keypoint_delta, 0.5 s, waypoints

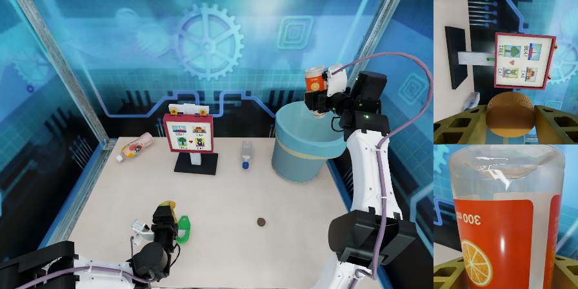R 323 371 593, -18 22 96, 95 -21 23, 53. L -165 629 321, -2 0 100, -7 -100 0, 38. Camera 807, -1 72 69, 100 1 0

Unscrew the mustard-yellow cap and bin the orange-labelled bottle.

R503518516534501505459518489 L500500500503538500498461500
